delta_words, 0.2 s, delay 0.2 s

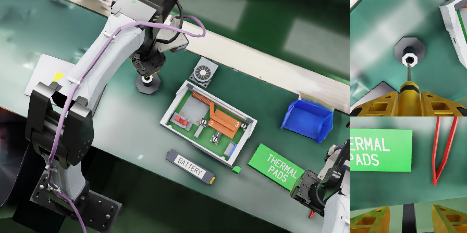R 299 962 49, 0 100 0, 86 0 -51, 36. L -67 928 352, 0 100 -1, 49 -1 -87, 18. Camera 1064, 0 97 24, 100 0 0

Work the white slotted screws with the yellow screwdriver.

R right 0 tipaway 0 close 1 L left 3 up 13 near 6 tipnear 1 close 13
